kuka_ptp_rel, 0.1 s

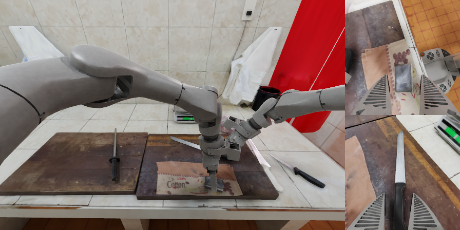R joints 60 -55 -140 -90 71 -21 31, 588 -224 77, 23 41 -89, 87 -49 0, 65. L joints -49 1 113 -88 -63 48 -36, 411 -158 83, -7 -20 -98, -95 30 0, 83. Base. Camera 54 28 643, 84 0 -54, 0 -100 0

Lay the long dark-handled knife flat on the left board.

R: PTP_REL {A1 -0.30, A2 0.13, A3 0.05, A4 0.26, A5 0.00, A6 0.22, A7 -0.02}
R: GRIP(65.8)
L: PTP_REL {A1 0.16, A2 -0.01, A3 0.10, A4 0.07, A5 0.08, A6 -0.10, A7 0.06}
L: GRIP(84.1)
